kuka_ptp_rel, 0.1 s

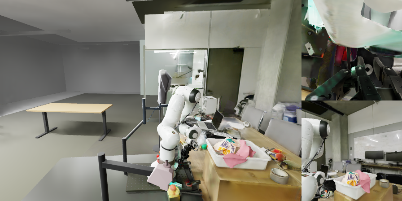R joints 17 16 25 -157 6 145 28, 160 202 105, -42 -16 -89, -20 98 -9, 17. Camera -115 -976 913, -1 98 -20, 100 1 0

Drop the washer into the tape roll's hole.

PTP_REL {A1 -0.20, A2 -0.91, A3 0.44, A4 -0.17, A5 0.48, A6 -0.68, A7 -0.24}
GRIP(0.0)
